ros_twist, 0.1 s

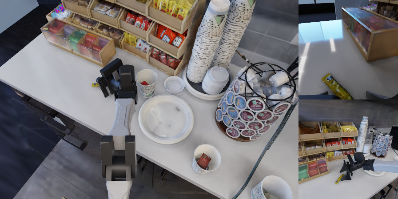R 536 448 16, 20 93 -31, 98 -21 -1, 73. Camera 150 -8 769, 46 28 -85, 51 -86 0

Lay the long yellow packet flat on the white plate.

twist: {linear: {x: -0.004, y: -0.002, z: -0.006}, angular: {x: 0.00, y: 0.00, z: 0.00}}
gripper: {position: 0.072}
